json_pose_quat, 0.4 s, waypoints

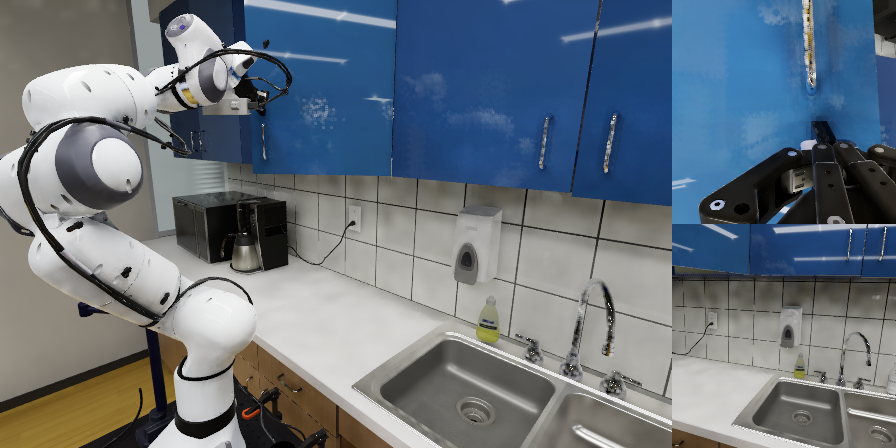R 362 310 760, 81 40 -43, -45 89 -1, 0. Camera -239 -634 675, 67 70 -23, 72 -69 0
{"arm": {"position": [0.362, 0.310, 0.760], "rotation": [0.518, -0.196, 0.824, 0.120], "gripper": 0.000}}

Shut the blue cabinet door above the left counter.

{"arm": {"position": [0.432, 0.353, 0.770], "rotation": [0.527, -0.166, 0.827, 0.105]}}
